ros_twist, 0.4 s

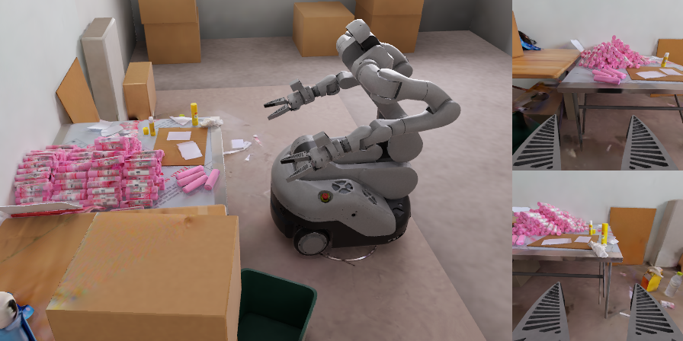R 332 -258 65, 93 1 -38, 2 -100 0, 119. L 329 266 67, 92 2 -39, 1 -100 0, 119. Base. Camera 611 1732 1084, -9 -82 -56, -99 11 0

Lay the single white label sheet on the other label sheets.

right_twist: {linear: {x: 0.000, y: 0.000, z: 0.000}, angular: {x: 0.00, y: 0.00, z: 0.00}}
right_gripper: {position: 0.119}
left_twist: {linear: {x: 0.000, y: 0.000, z: 0.000}, angular: {x: 0.00, y: 0.00, z: 0.00}}
left_gripper: {position: 0.119}
cmd_vel: {linear: {x: 0.043, y: -0.027}, angular: {z: 0.000}}
